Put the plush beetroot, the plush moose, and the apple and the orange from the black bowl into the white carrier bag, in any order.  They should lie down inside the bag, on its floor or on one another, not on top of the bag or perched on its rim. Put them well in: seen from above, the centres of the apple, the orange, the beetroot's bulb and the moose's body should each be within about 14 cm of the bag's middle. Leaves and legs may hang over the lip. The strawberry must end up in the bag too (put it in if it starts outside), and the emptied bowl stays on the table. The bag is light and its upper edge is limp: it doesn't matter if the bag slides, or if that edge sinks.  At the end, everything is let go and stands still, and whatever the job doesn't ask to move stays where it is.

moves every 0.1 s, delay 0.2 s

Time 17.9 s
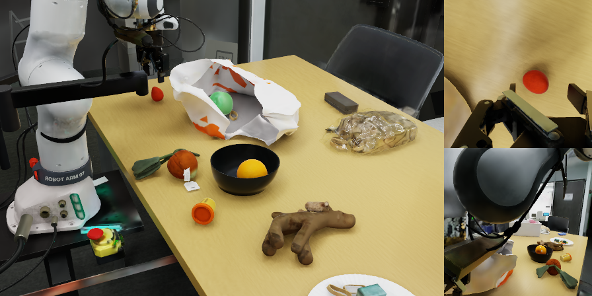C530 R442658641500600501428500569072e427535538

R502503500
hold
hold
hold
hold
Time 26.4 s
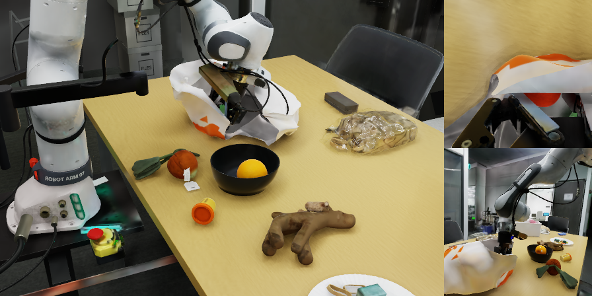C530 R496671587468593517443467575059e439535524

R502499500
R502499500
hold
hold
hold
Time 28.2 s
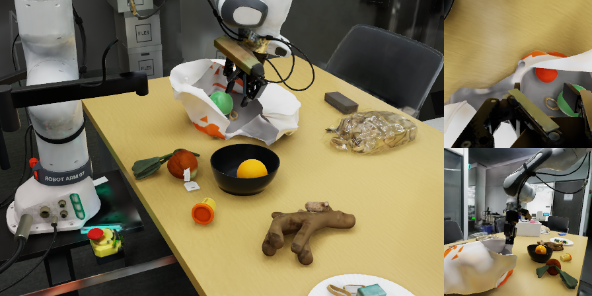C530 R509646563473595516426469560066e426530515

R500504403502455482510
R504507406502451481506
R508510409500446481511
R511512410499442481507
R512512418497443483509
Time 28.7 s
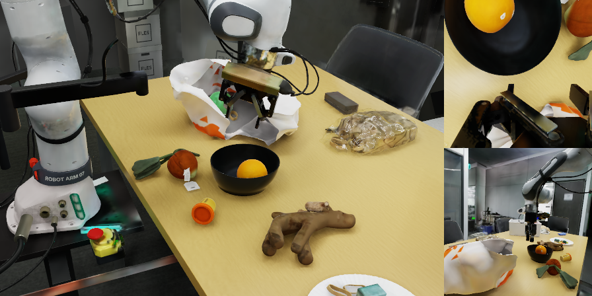C530 R514649529486599508401485509081e418528509

R512512426496446485500
R505507451496462490500
R499503473497477493500
R496499490498488496500
R495498496498492497500
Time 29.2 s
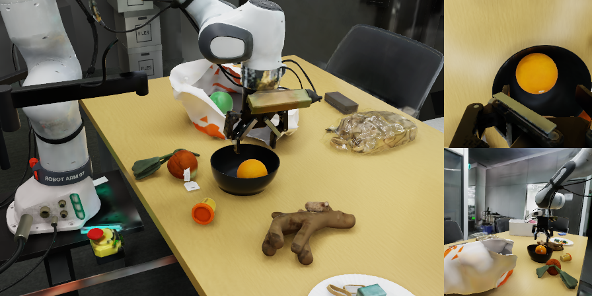C530 R519653508498600501407498462088e416527506

R495497496499495498500
R494497497499496498500
R494497497499497498500
R495497497
R497498497
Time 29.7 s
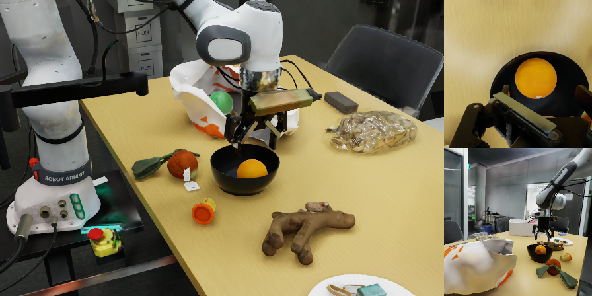C530 R518652508499600500410499457088e415527506

R499499498
hold
hold
R501502500
R501502500
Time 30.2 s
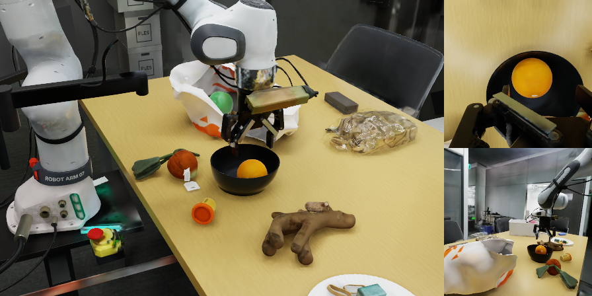C530 R517652507500600500410500457088e414527506

R501502500
R502502500
R502502500
R502502500
R502502500
R501513505500494500500
R500525510500487500500
R499537510500488501500
R499544509500491501500
R500541507500495501500
R501536506
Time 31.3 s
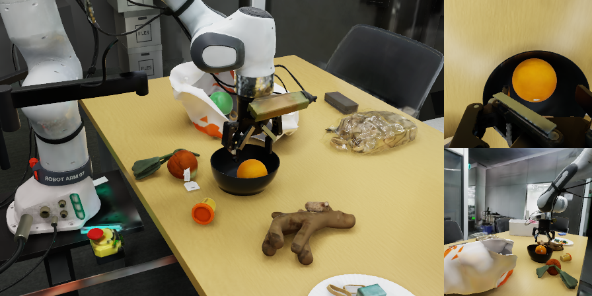C530 R517661508500600499415500448088e419528507

R501527505
R501520505
R501511505
R500505505
R500500506502500500460
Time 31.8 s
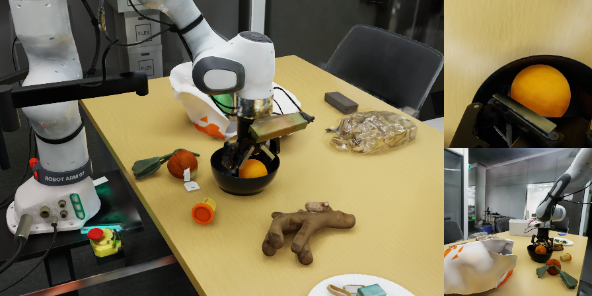C530 R517670508500600498416499446088e426529508

R500498506502500500460
R500498506502500500460
R500498506502500500460
R500498505502501500460
R500498503501501500460
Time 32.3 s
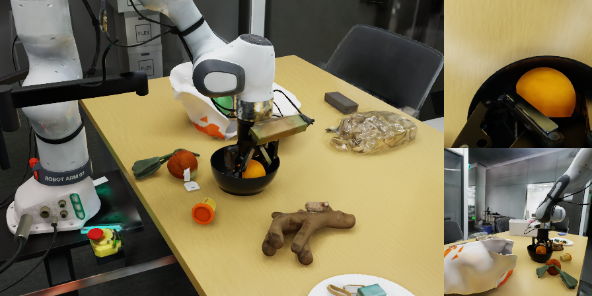C530 R517671509500600499416499446070e427530508

R500489501501500500460
R500480500
R500460499
R498443499
R497429499
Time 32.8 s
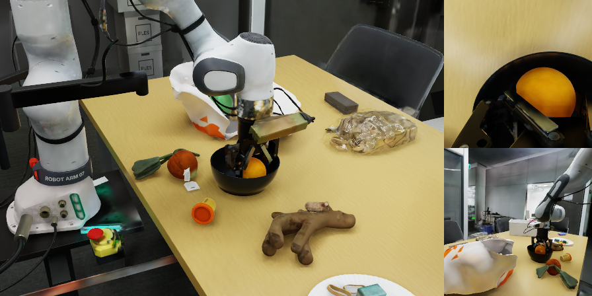C530 R518668510500600500416500446070e424529508

R496423499
R494442498
R493465496
R493486495
R494498495497501502490
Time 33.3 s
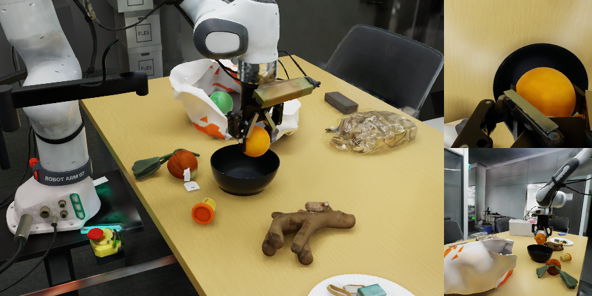C530 R518646511502600502416503446070e412527506

R495502494497501502490
R495502494497501502490
R496501494497501502490
R498500495
R499500497
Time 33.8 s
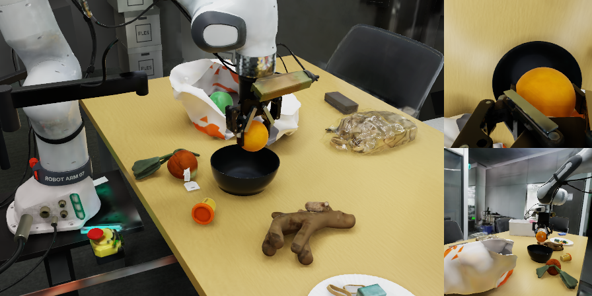C530 R517646510500600501416501446070e410527505

hold
hold
hold
hold
hold
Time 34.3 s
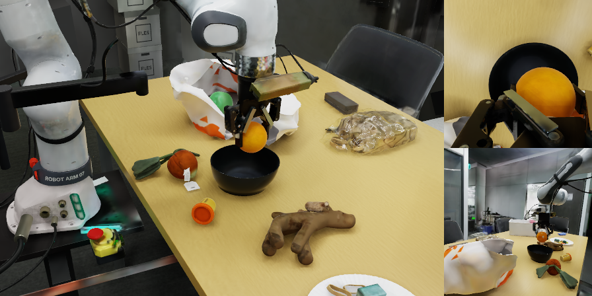C530 R517646510500600500416499446070e410527506

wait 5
R498497518503512502490
R495496536505523504490
R490494562508537507490
R487493582510546510490
R485493593510550512490
R485493596510551514490
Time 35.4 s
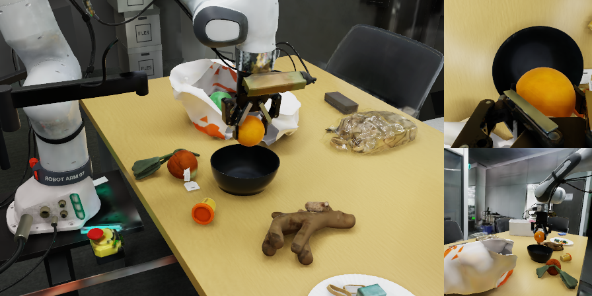C530 R514644522495600505403496474070e410527507

R485495595508548515490
R485497594507546516490
R485499594506543517490
R485500595505541517490
R485502594504537516490
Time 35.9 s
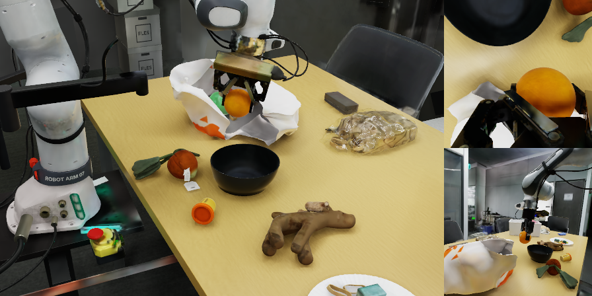C530 R506641560485597521410478537070e413527512

R485504593504533516490
R486514583503527513490
R487525573503522511490
R490538556502515507490
R492547542502510504490
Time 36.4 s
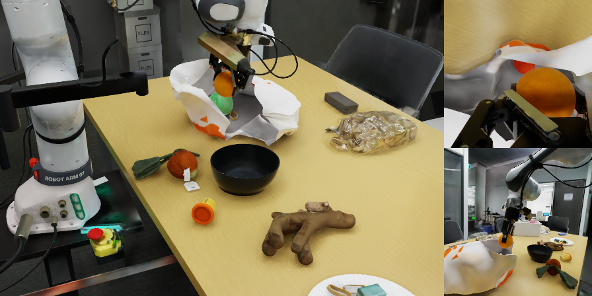C530 R499643588478593529431465564070e420528517

R494549531502506502490
R494547524502504501490
R494541518502504500490
R494536515502503500490
R494530513502503499490
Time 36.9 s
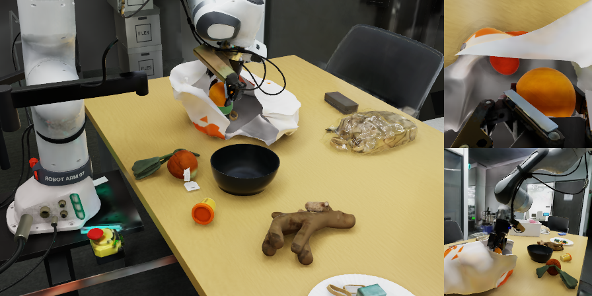C530 R496658599476592530437462568070e430531523

R494526512
R495523510
R495521509
R496515506
R497510504
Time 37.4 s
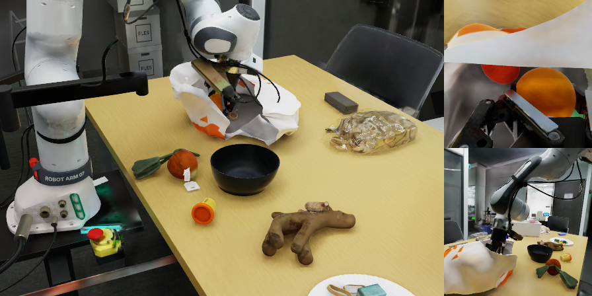C530 R494668603476592531439461569070e435534526

R498506503502501499514
R499503502502501499514
R499503502502501499514
R499503501501500498507
R499503500
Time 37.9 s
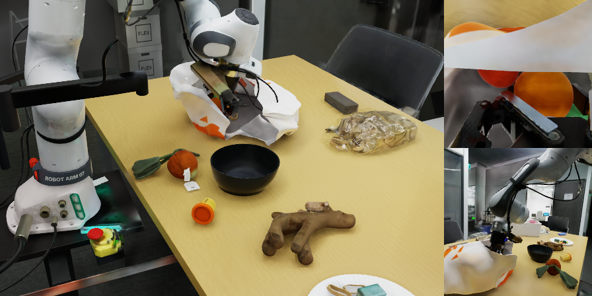C530 R494669603477592532439461569084e436535527

R499502500
hold
hold
hold
hold
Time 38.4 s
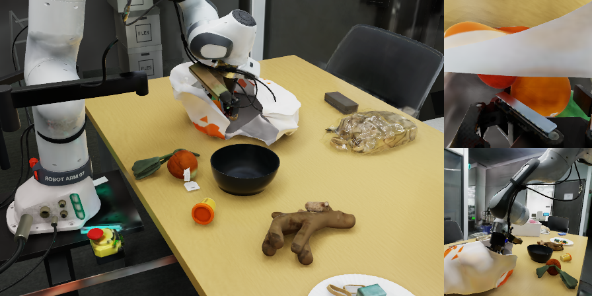C530 R494670603478592532438462569084e434534526

R503489495
R505479492
R510459485
R512440479
R514433468499501500500
R516434458497502500500
R515451441493507498500
R514468430490511497500
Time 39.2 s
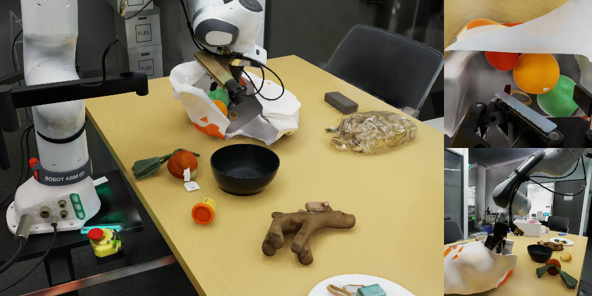C530 R499654598479592534439460569084e428531522

R513486418487515496500
R511498409486517496500
R511503405486518495500
R513504403487519494500
R514503404488519493494
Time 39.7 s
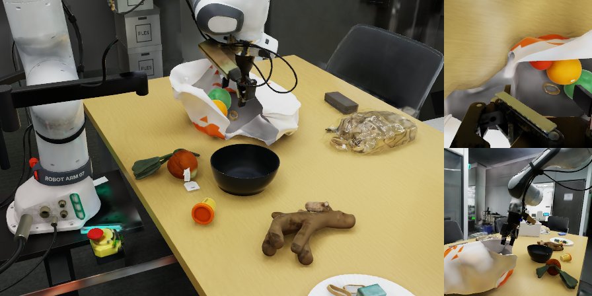C530 R508648569490596526451472583084e417528514

R515502405489519492495
R516502406489519492500
R516502407490518492500
R516503408491517492500
R517503408492517492500
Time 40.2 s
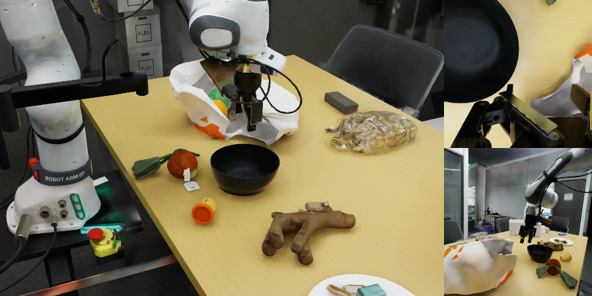C530 R516650538503598518467484593078e413527509

R518503408492516493500
R519503409492515493500
R520504410493514493500
R522506410494513494500
R524509410494512495500
